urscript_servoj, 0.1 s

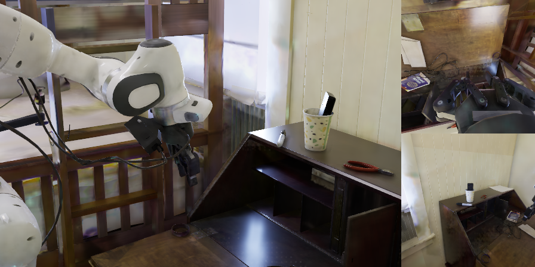R joints -2 -33 3 -149 7 133 8, 442 18 147, 27 7 -96, 16 98 12, 48. Camera -193 -897 613, 56 77 -30, 81 -59 0
servoj([-0.0367, -0.5713, 0.0462, -2.6019, 0.1184, 2.3237, 0.1314])
rq_move(117)

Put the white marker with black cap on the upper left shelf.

servoj([-0.0869, -0.3825, 0.1712, -2.5249, 0.0022, 2.6638, 0.2546])
